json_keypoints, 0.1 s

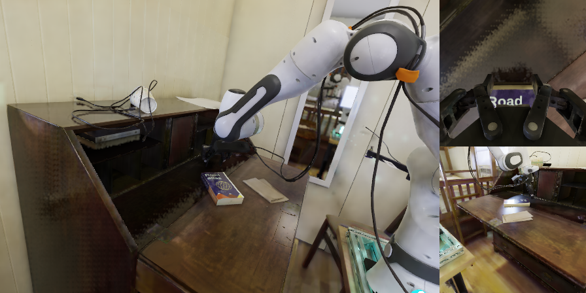R 647 -220 51, 21 -21 -95, -70 -71 0, 64. Camera 341 583 428, 32 -89 -32, -91 -39 17
{"arm": {"points": [622.0, -194.5, 165.6, 676.6, -190.2, 51.0, 618.2, -249.8, 51.3]}}

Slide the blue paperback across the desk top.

{"arm": {"points": [623.1, -196.0, 158.9, 678.1, -191.7, 44.4, 619.5, -251.6, 44.7]}}
